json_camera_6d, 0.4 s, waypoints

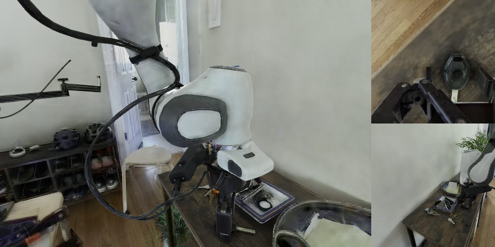R 93 232 452, 5 95 29, 30 -30 91, 60. Camera 376, -5 -95 -31
{"arm": {"position": [0.093, 0.232, 0.452], "rotation": [-0.952, -0.042, 0.305, 0.303, -0.296, 0.906], "gripper": 0.060}}

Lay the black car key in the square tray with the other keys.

{"arm": {"position": [0.092, 0.232, 0.455], "rotation": [-0.951, -0.053, 0.304, 0.305, -0.313, 0.900], "gripper": 0.060}}
